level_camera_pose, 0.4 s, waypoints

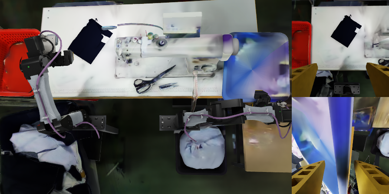R 429 1299 233, 0 78 63, -3 63 -78, 55. L -491 1055 400, -1 88 48, 100 1 1, 93. Camera 1679, -9 98 19, 100 9 0
R607825308500578563497563422055 L377764350499588548600501501093

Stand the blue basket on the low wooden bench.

R608831311501580560497560420050
